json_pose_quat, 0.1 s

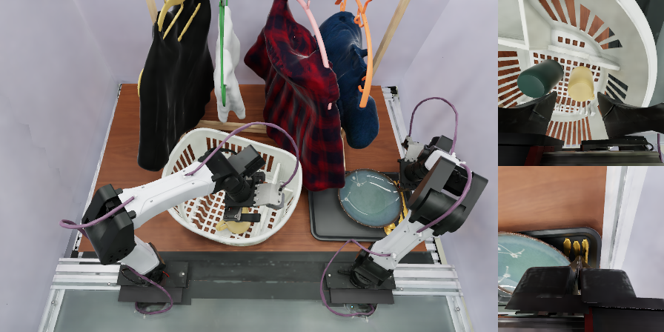R 294 -493 22, 31 -2 -95, -7 -100 0, 0. L 175 45 137, -1 -37 -93, -99 10 -3, 86. Camera -151 30 965, 48 0 -88, 1 -100 1
{"right": {"position": [0.294, -0.493, 0.022], "rotation": [0.003, 0.987, -0.033, 0.156], "gripper": 0.000}, "left": {"position": [0.175, 0.045, 0.137], "rotation": [0.132, 0.656, -0.731, 0.137], "gripper": 0.086}}

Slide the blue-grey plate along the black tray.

{"right": {"position": [0.292, -0.472, 0.034], "rotation": [0.005, 0.985, -0.042, 0.169]}, "left": {"position": [0.163, 0.071, 0.172], "rotation": [0.140, 0.681, -0.705, 0.138], "gripper": 0.087}}
